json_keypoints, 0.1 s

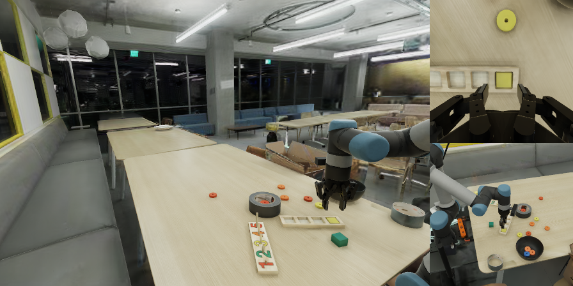R 368 -203 75, 0 0 -100, -76 -65 0, 46. Camera 195 563 477, 68 -69 -24, -72 -70 -3
{"arm": {"points": [368.4, -202.8, 194.9, 393.0, -181.2, 74.8, 342.7, -224.3, 75.0]}}

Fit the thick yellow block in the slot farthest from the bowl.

{"arm": {"points": [402.2, -154.4, 193.9, 424.6, -130.6, 73.8, 378.6, -178.1, 74.0]}}
